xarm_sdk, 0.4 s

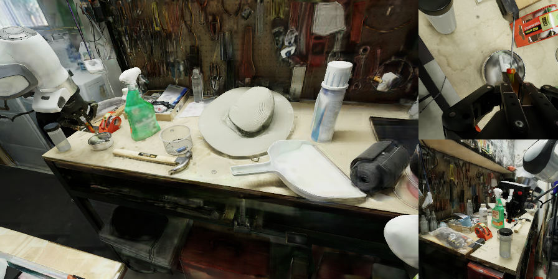R 453 -10 102, 33 20 -92, 84 -51 19, 11. Camera -21 -633 450, 77 27 -57, 28 -96 -8
arm.set_servo_cartesian([453.0, -10.0, 101.9, 168.5, -19.7, 62.6])
arm.set_gripper_position(110)

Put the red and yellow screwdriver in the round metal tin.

arm.set_servo_cartesian([461.4, 0.9, 53.9, 167.2, -33.4, 66.6])
arm.set_gripper_position(0)
